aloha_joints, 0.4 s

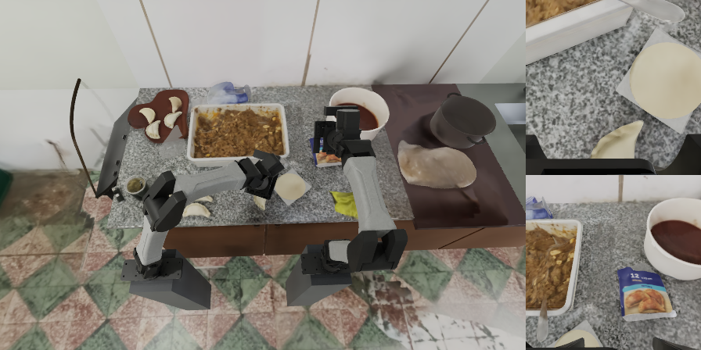R joints 1 72 72 -41 -1 1, 339 -296 234, 75 3 -66, 2 -100 -2, 73. L joints -59 118 94 -44 -14 -35, 243 -71 67, 39 -19 -90, -38 -92 3, 46. Camera -199 -46 992, 49 -3 -87, -4 -100 2
[-1.035, 2.051, 1.636, -0.773, -0.238, -0.604, 0.62, 0.014, 1.262, 1.254, -0.712, -0.014, 0.015, 0.99]

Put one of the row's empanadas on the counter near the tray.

[-1.048, 2.123, 1.579, -0.706, -0.304, -0.714, 0.58, 0.014, 1.262, 1.254, -0.712, -0.014, 0.015, 0.99]
